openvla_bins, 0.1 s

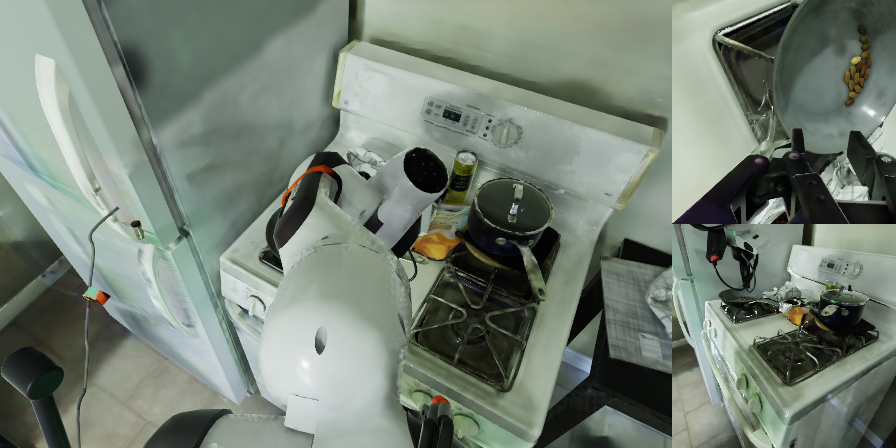R 26 12 890, -27 25 93, -51 -86 8, 38. Camera 853, 0 -65 -76

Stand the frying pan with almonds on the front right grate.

125 138 132 128 128 129 110
